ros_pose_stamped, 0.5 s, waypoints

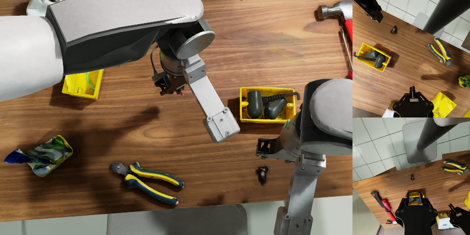R 261 -172 143, 1 0 -100, 17 99 0, 34. L 400 2 88, 0 0 -100, -51 86 0, 1. Camera 153 -4 850, 24 1 -97, 2 -100 -1
right_pose: {position: {x: 0.2613, y: -0.1716, z: 0.1433}, orientation: {x: 0.084, y: 0.996, z: -0.002, w: 0.003}}
right_gripper: {position: 0.0338}
left_pose: {position: {x: 0.4001, y: 0.0015, z: 0.0876}, orientation: {x: 0.267, y: -0.964, z: -0.002, w: 0.001}}
left_gripper: {position: 0.0013}

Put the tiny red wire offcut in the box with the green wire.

right_pose: {position: {x: 0.2614, y: -0.1716, z: 0.1433}, orientation: {x: 0.084, y: 0.996, z: -0.002, w: 0.004}}
right_gripper: {position: 0.0349}
left_pose: {position: {x: 0.4517, y: 0.1945, z: 0.0753}, orientation: {x: 0.495, y: -0.869, z: -0.001, w: 0.000}}
left_gripper: {position: 0.0000}
